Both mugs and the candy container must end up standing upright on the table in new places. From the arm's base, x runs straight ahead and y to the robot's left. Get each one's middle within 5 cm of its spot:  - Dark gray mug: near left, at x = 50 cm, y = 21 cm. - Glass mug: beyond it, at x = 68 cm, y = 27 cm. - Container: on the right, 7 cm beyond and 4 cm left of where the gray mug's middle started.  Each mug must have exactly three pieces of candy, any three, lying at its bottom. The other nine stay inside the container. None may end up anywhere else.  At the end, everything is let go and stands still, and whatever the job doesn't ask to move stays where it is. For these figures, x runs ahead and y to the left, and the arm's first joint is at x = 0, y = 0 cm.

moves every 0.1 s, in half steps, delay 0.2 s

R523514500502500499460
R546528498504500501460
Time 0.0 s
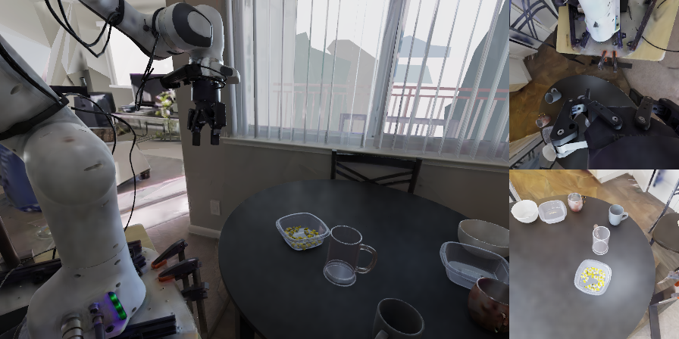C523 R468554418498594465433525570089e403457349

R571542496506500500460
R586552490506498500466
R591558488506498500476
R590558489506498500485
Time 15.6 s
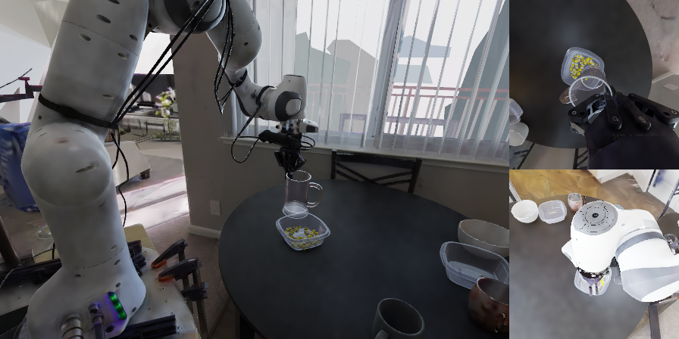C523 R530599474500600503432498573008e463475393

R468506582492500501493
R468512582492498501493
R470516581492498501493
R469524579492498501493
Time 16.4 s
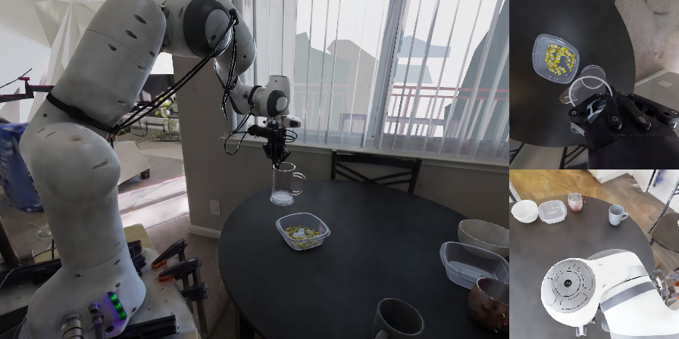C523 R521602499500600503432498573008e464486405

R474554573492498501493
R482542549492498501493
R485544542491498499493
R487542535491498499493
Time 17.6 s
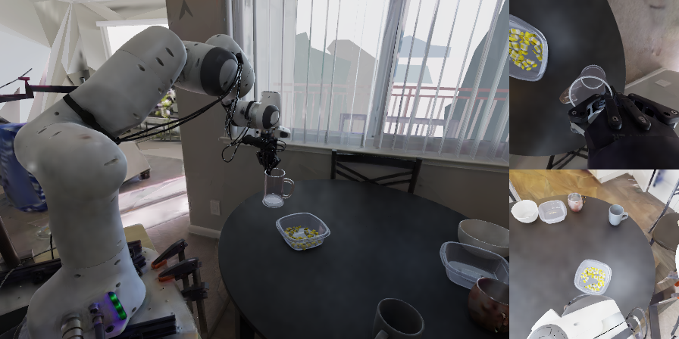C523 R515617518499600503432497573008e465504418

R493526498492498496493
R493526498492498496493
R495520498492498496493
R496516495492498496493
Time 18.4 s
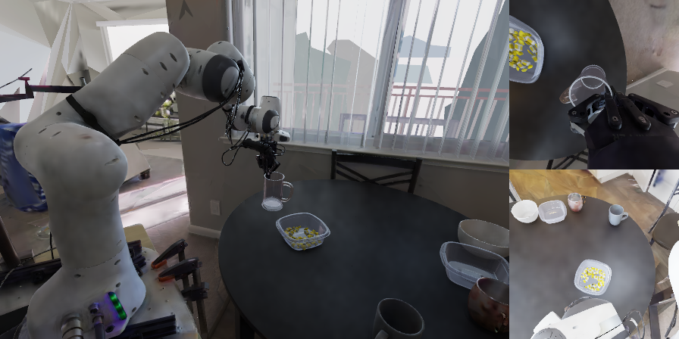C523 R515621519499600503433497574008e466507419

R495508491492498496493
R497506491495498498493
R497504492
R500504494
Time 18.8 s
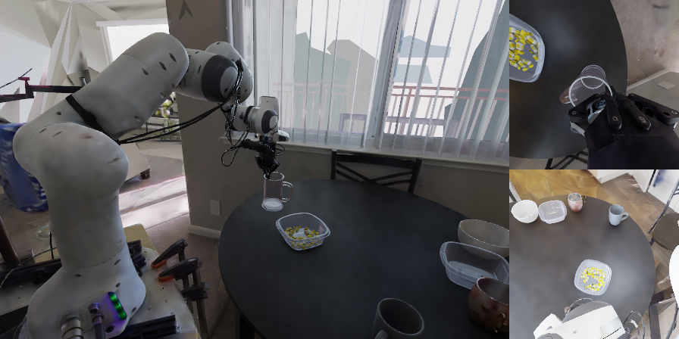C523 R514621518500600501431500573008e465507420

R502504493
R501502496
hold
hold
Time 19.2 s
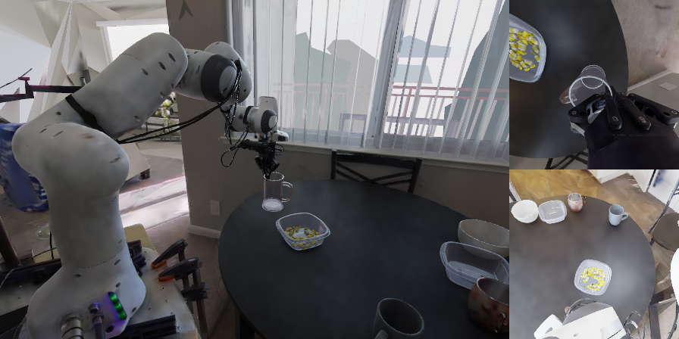C523 R514621518501600500431500573008e464507420

hold
R497502499501500502534
R497500499501500502534
R497500499501500502532
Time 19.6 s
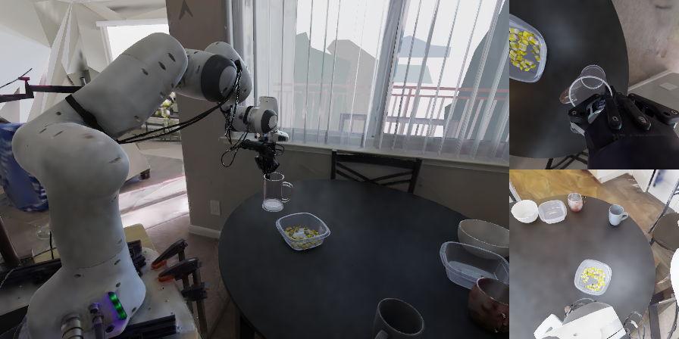C523 R514621518501600500431500573009e465507420

R496504495499500503523
R494506494499500503514
R494506494499500503505
R494478496
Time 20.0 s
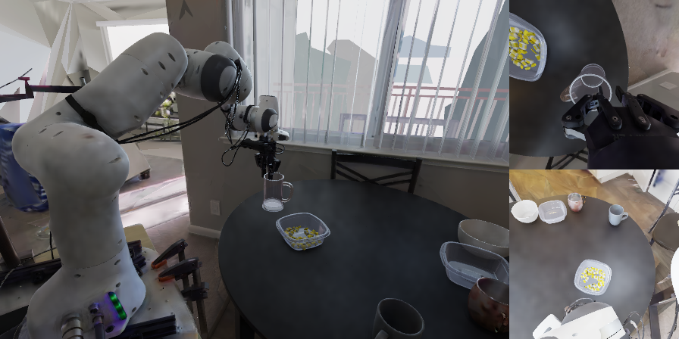C523 R515620518501600500431500573042e464507420

R495450498
R500426487
R503410478
R509428450
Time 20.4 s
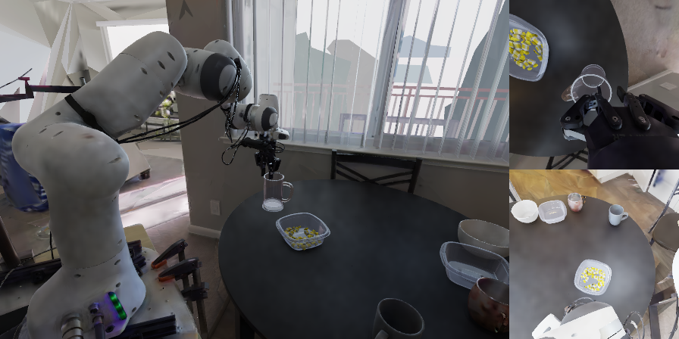C523 R515616518501600500431501573042e464505419

R513454425
R514480405
R514496399
R513500402503496503500
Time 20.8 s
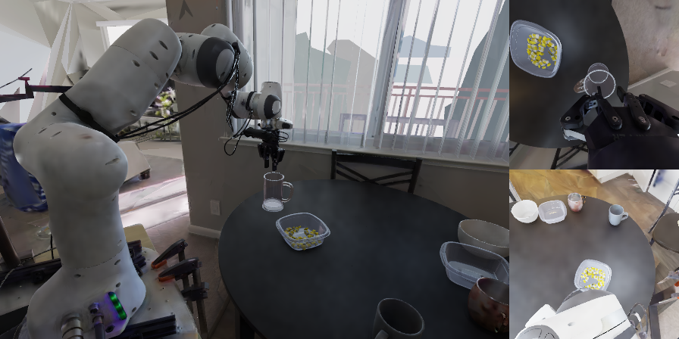C523 R519607511502600498432503574042e464497414

R512500404505496502500
R511498407507496502500
R513496408507498502500
R513496408507498502500
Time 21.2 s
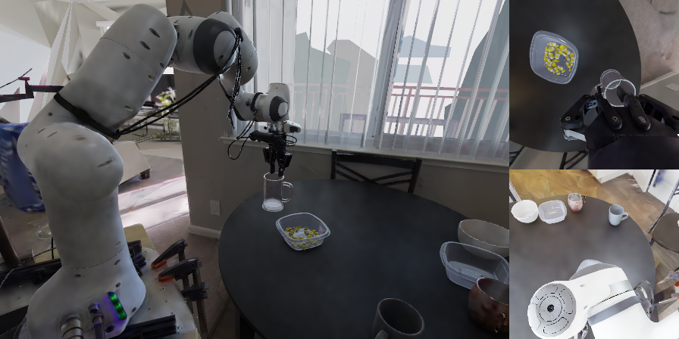C523 R524608496501600497432503574042e466490408

R514498410507498502500
R515498412507496502500
R517500411507496502500
R517500413509498501500
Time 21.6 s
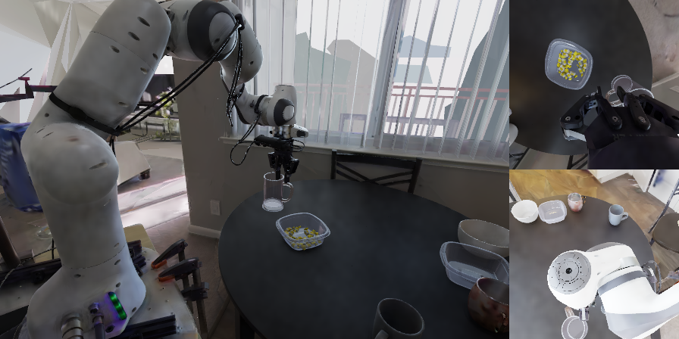C523 R529609482501600496432503574042e467485401

R520500414509498501500
R520500414509498501500
R522500413509498501500
R522500415508498499500
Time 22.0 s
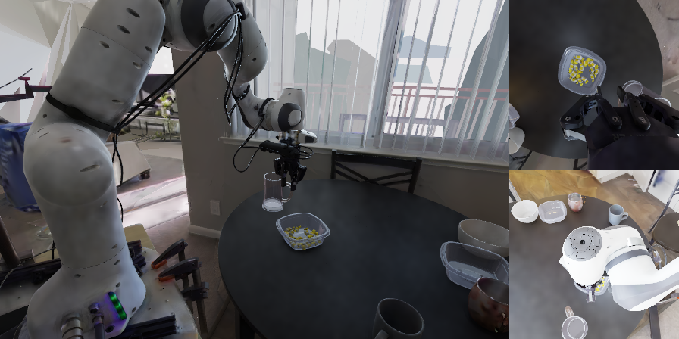C523 R533610469500600497432502573042e468481395

R524500415508498499500
R525500416508498499500
R525500416508498499500
R527500416508498497500
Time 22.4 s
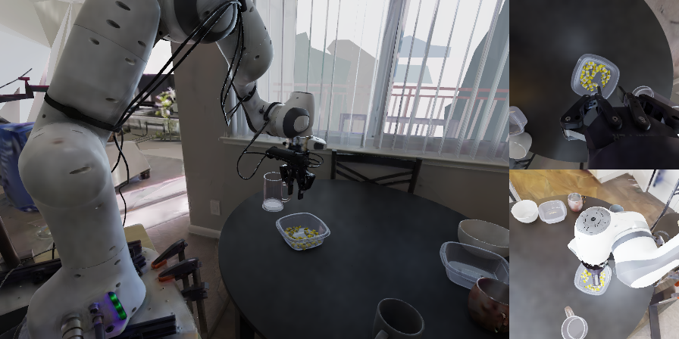C523 R538611455499600497432502573042e469478390

R527500418508498497500
R527500418508498497500
R528500420508498497500
R530500419508498497500
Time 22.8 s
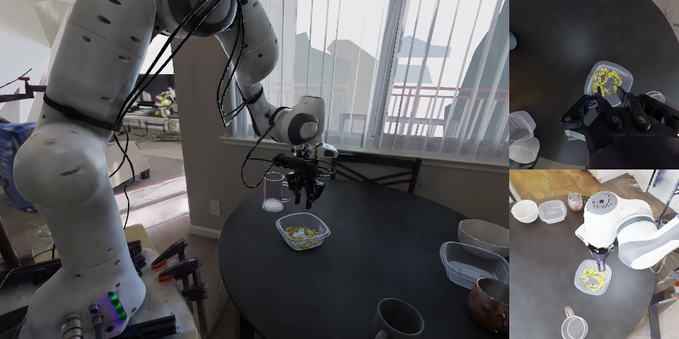C523 R542613441499600497432501573042e470476385

R530500419508498497500
R532500418508498497500
R533500420507500495500
R533500420507500495500
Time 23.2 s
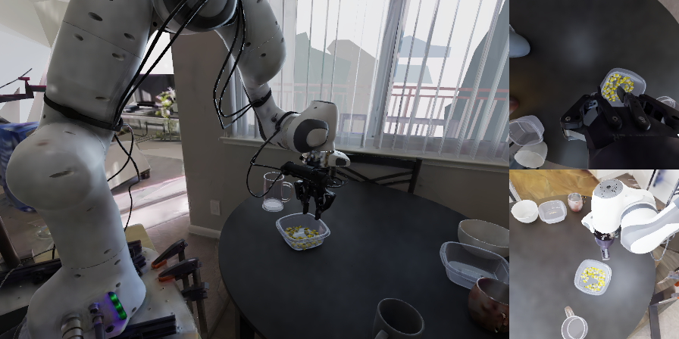C523 R547614428498600497432501573042e471475380

R533500420507498495500
R533500420507498495500
R535500421507498495500
R535500421507498495500
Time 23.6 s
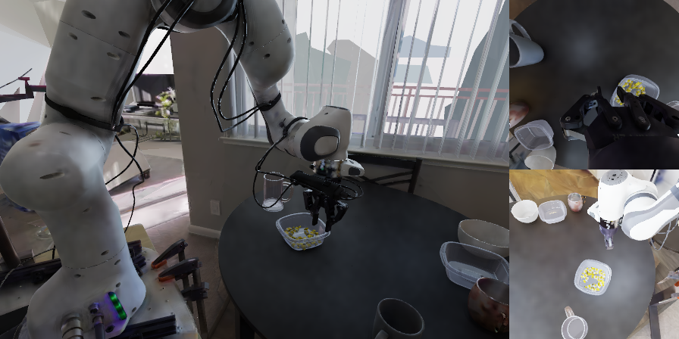C523 R552616414498600497432501573042e473475375

R535500421507498495500
R535502421507498495500
R537504421507498495500
R538506422507498495500
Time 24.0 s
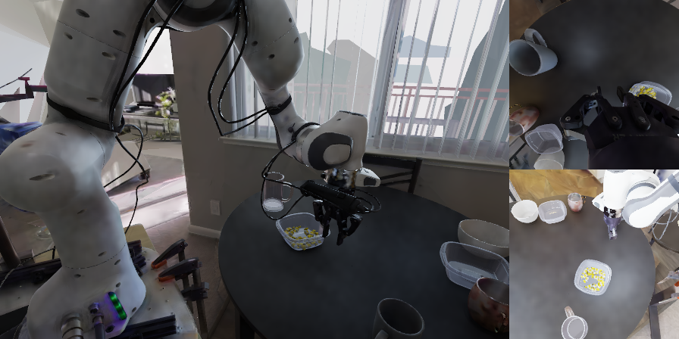C523 R556616401498600497432501573042e474475371

R540508422507498495500
R542510423507500495500
R547512423506500494500
R549514425506498494500
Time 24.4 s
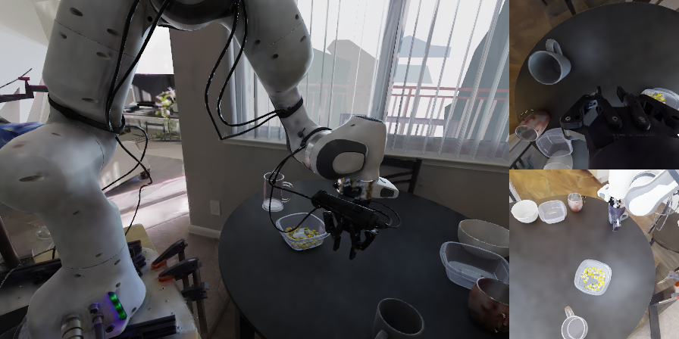C523 R560617387497600498432500573042e475475366

R554516425506498494500
R555516429506498494500
R554514438504498494500
R550514450504498494500
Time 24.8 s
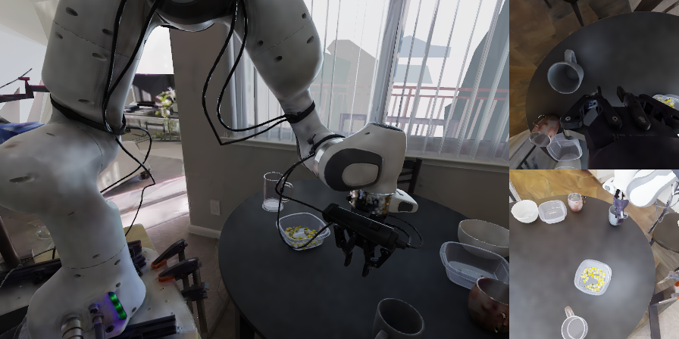C523 R564618374498600498432500573042e477476361

R541512472505498496500
R537510480505498496500
R534508483505498496500
R532508482505498496500
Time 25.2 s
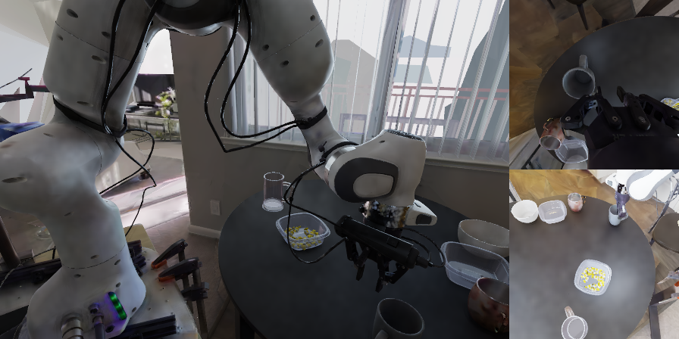C523 R567619366498600498432500573042e479477359

R531508480505498496500
R530508483
R530506483
R529506485
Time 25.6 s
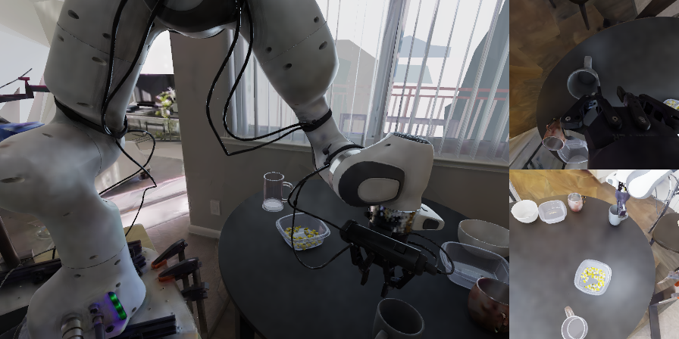C523 R569619363499600498432500573042e480478357

R529506485
R526506490
R524506496
R522506501
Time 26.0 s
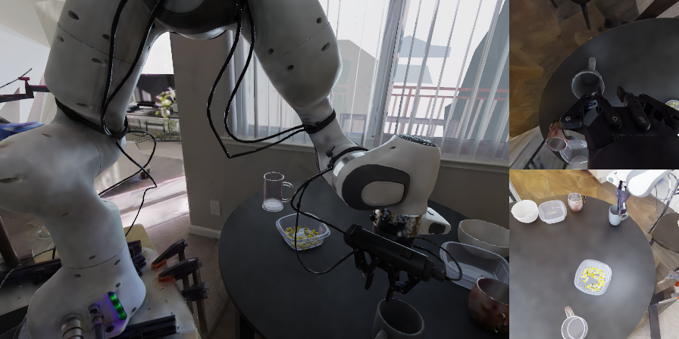C523 R570619361499600498432500573042e480479356

R520504501
R517504500
R513504500
R506502500
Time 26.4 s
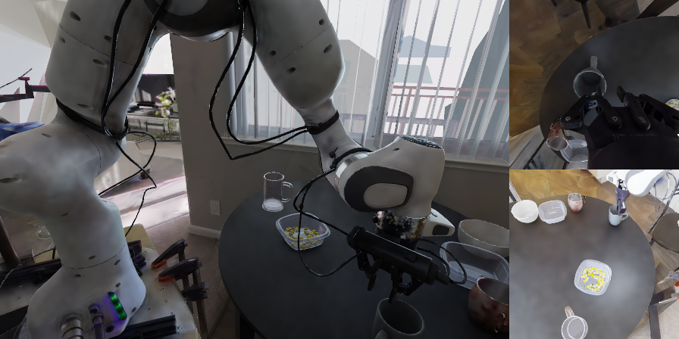C523 R571620361499600500431500573042e481480356

hold
hold
hold
hold
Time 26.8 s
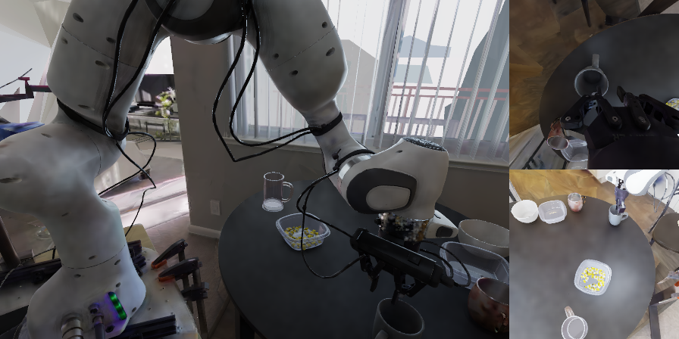C523 R572620360500600500431500572042e482481356

R498520501
R498536501
R498548501
R498550501
R500544500
R503534501
R504526501
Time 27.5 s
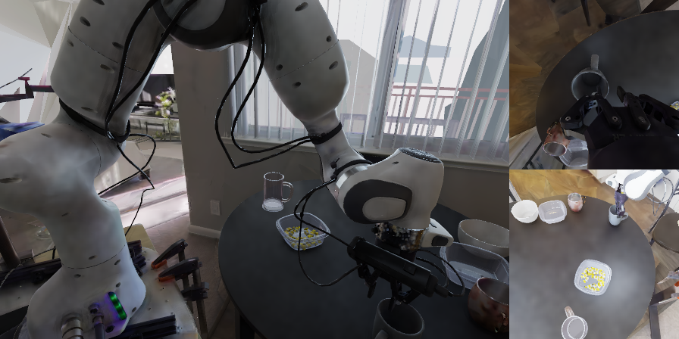C523 R571627361500600501431499573042e485483356

R504522501
R504520501
R504520501
R504518501
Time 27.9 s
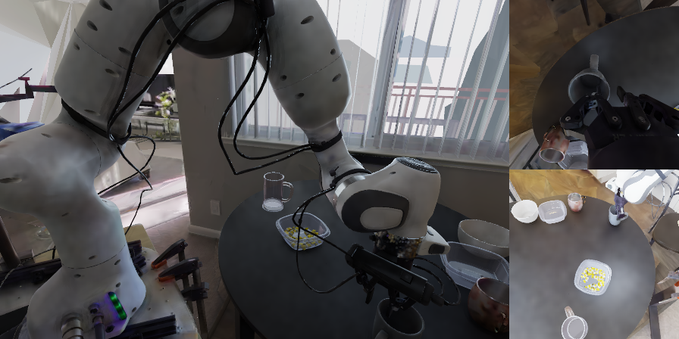C523 R571631361500600501431499573042e486486356

R504514501
R504508499
R504504499
hold
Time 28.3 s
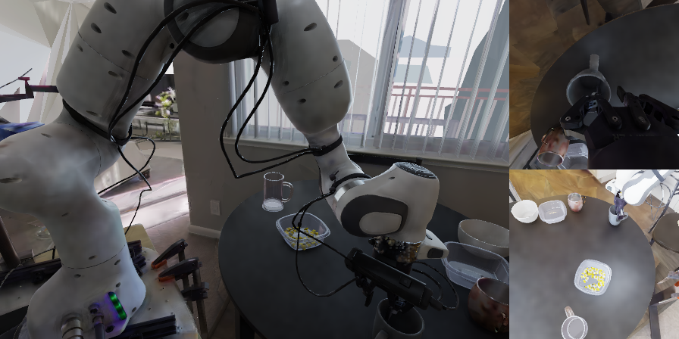C523 R572633361500600501431499573042e487487356

hold
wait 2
R500502500498500501460
R500502500498500501460
R500500500498500501461
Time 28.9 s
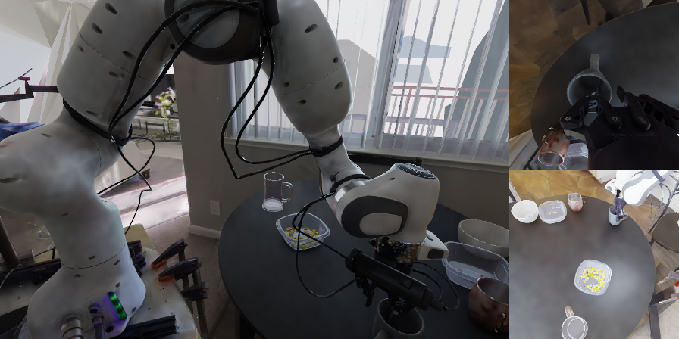C523 R572633361500600501431499573039e488487356

R500500500498500501471
R500500500500500500481
R500500500500502500490
R496500501500500500492
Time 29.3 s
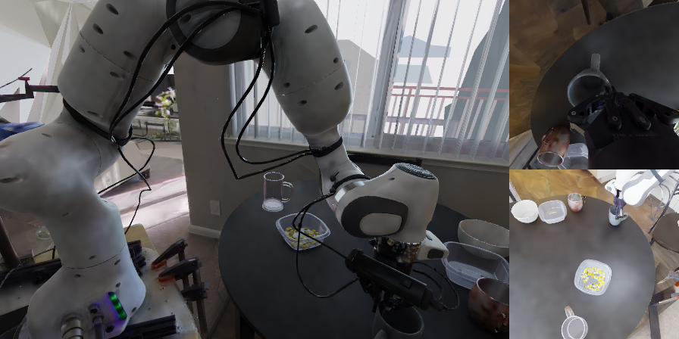C523 R572633361500600500431500573008e488487356

R496500501500500500492
R496500501500500500492
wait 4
R496486501
R496472501
R496456501
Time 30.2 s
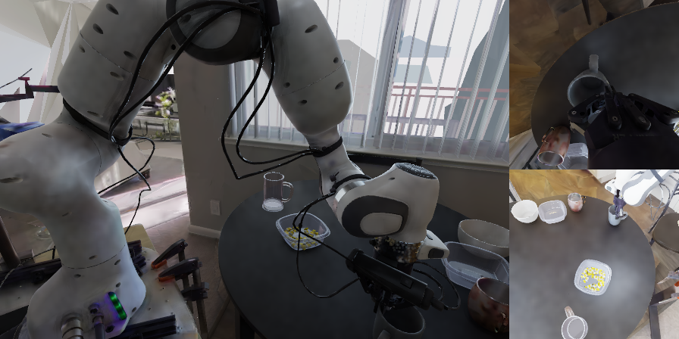C523 R572632361500600500431500572008e487487356

R496442501
R496444501
R492448501
R490458502
R487466500
R488470502
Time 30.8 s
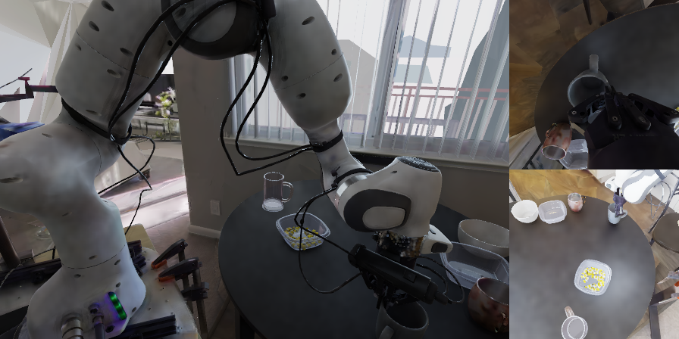C523 R573629361501600500431501572008e486485356

R490472502
R492472501
R494478500
R496488499
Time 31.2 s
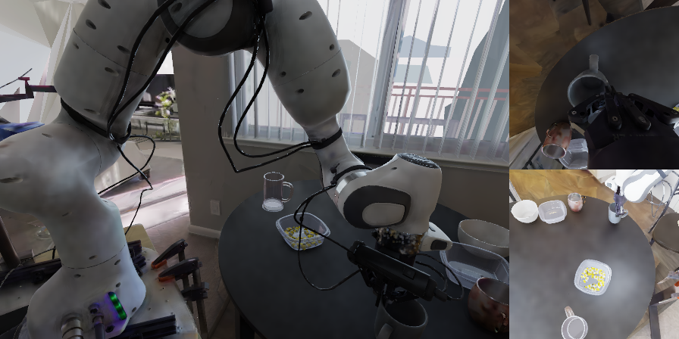C523 R572627361500600500431500572008e485484356

hold
R499504498
R502508499
R504506501
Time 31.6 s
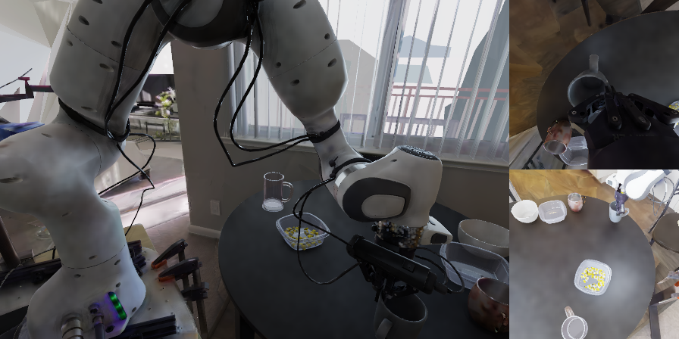C523 R571625361500600500431500573008e483482356

R506506500
R507504502
R507504502
R506504500
R506504500
R506504500
R491500522
R478494544
R462486565
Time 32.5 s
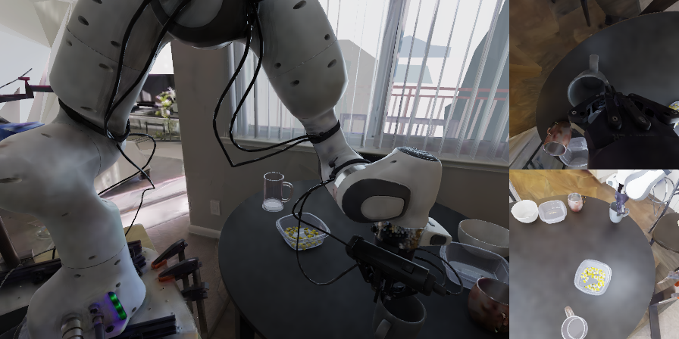C523 R571625361500600500431500573008e483482357

R449480576
R440472579
R434466577
R431462574
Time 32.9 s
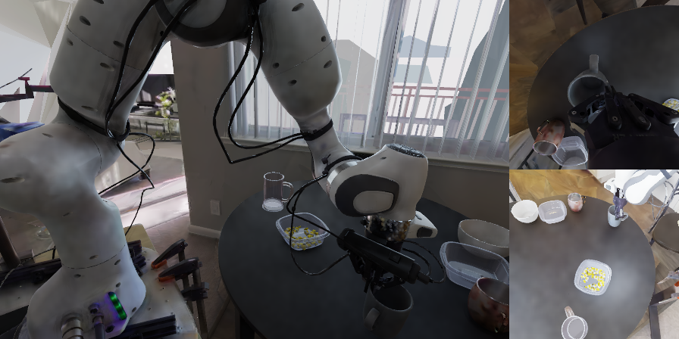C523 R567625371499600501431498572008e482481359

R430462570
R432462570
R431464568
R433464567
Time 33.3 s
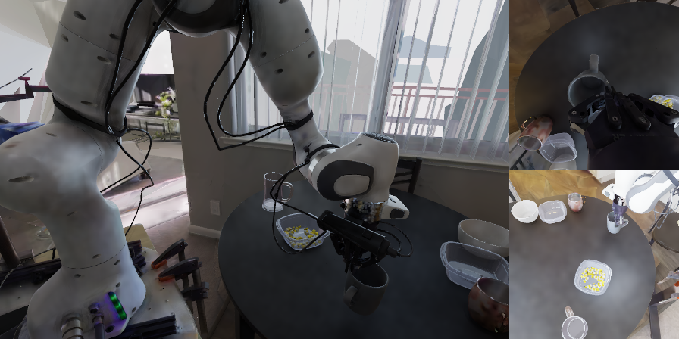C523 R559622384498600502431498572008e477476364

R433464567
R435464566
R435464568
R435466568
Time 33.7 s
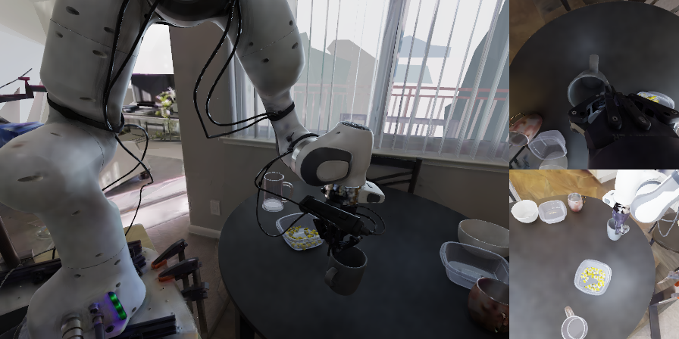C523 R551619396498600501431498572008e472473368

R437466568
R437466566
R439468565
R439468565
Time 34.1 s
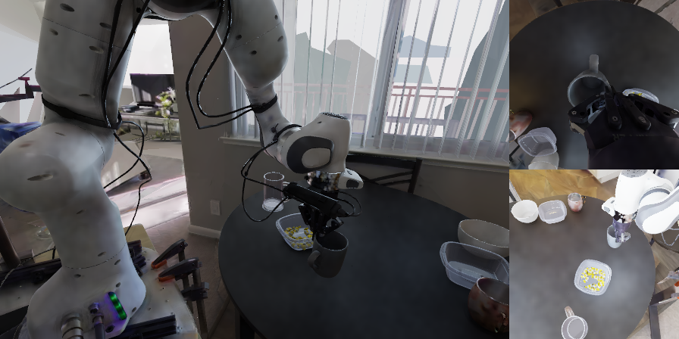C523 R542616408498600501431498572008e468470371

R439470565
R439472567
R437474568
R437478568
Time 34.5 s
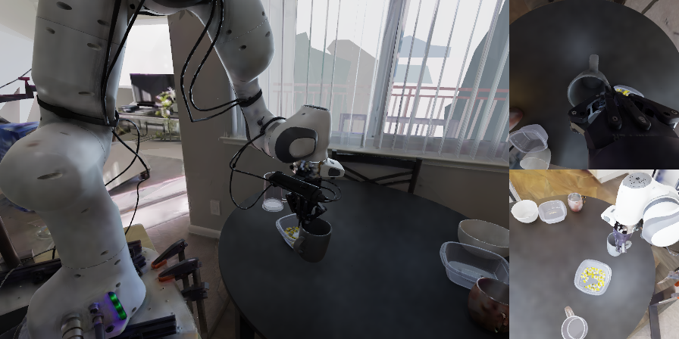C523 R534614419499600501431498572008e464468375

R439480565
R439482565
R440484564
R440484564
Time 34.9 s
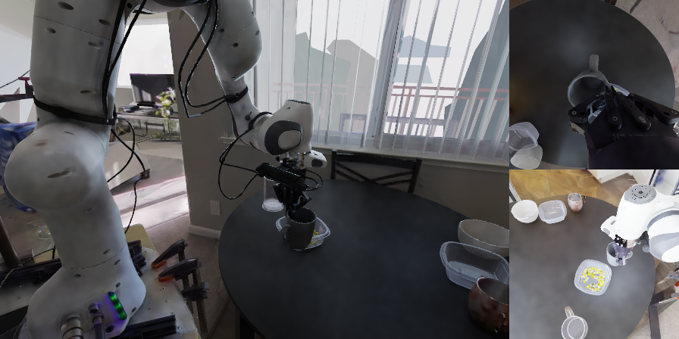C523 R526613431499600501431498572008e460467378

R441486566
R444486567
R444486569
R447486570
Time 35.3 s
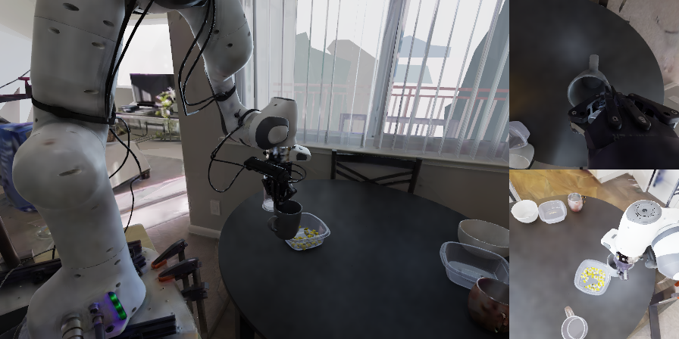C523 R517612442499600501431498572008e458467382

R450486573
R453490575
R453494575
R453502575
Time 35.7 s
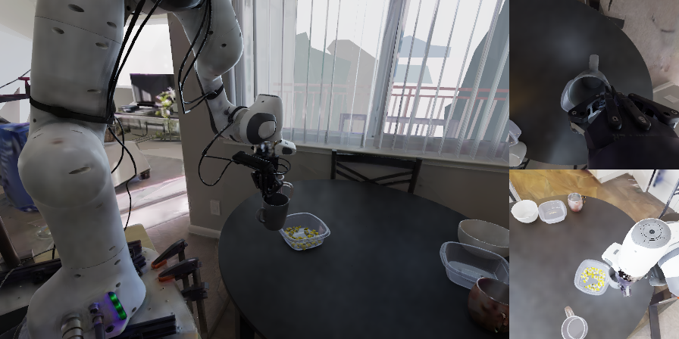C523 R509611454500600502431499572008e456467385

R453508577
R453518577
R455528576
R459544568
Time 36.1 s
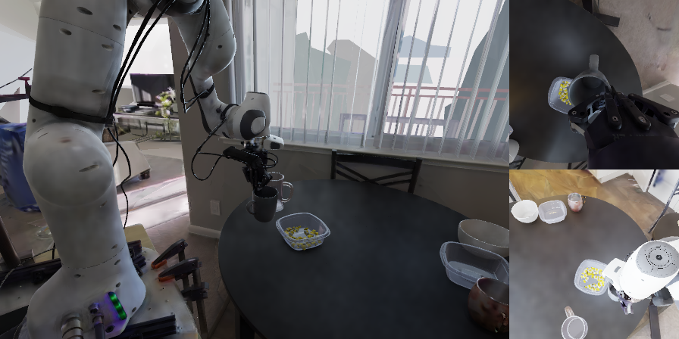C523 R501611465500600502431499572008e455469390

R464556564
R474566552
R484568544
R493562534
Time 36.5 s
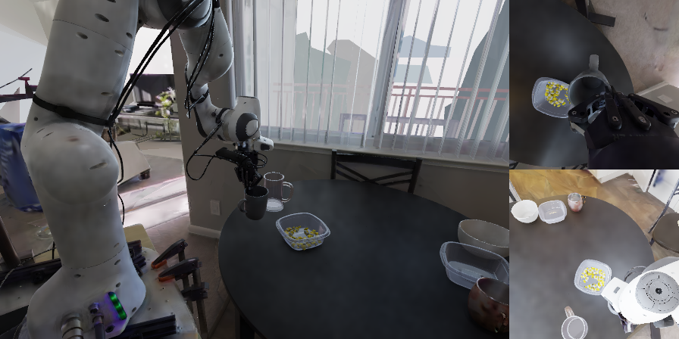C523 R493618474499600501431499572008e456473396

R504544524
R508538516
R510530511
R512528509
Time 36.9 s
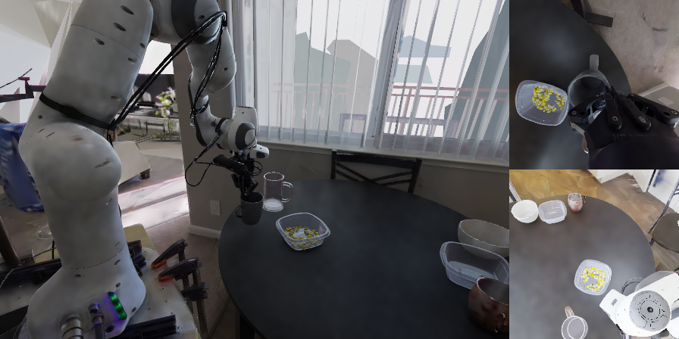C523 R491625478498600501431498572008e459479401

R509528507
R508526505
R506526506
R506524506
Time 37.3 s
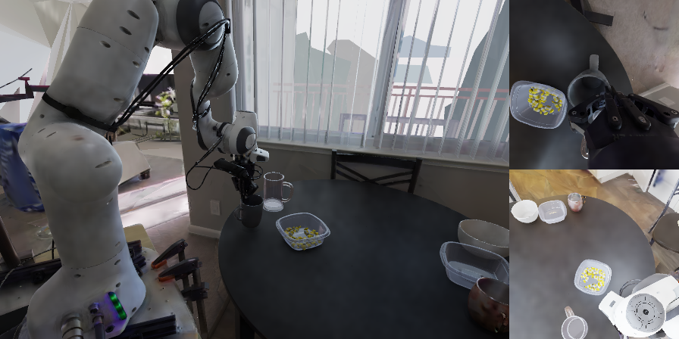C523 R491629479498600501431498572008e460481403

R508524505
R508518504
R510512503
R510506503
